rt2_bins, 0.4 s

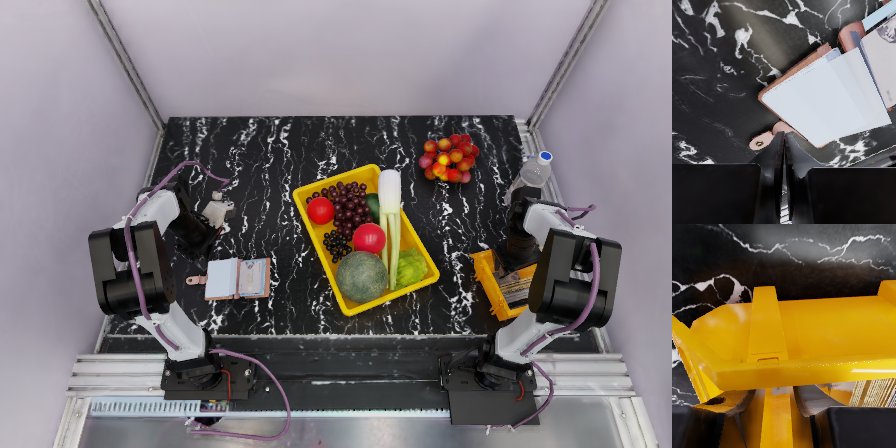R 239 -384 25, -4 -27 -96, -96 -25 11, 16. L 253 351 43, 2 -19 -98, -53 -84 15, 0. Camera -172 14 963, 50 1 -86, 0 -100 -1

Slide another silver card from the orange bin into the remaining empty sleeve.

0 121 126 135 129 128 129 218 128 128 128 128 128 128 255
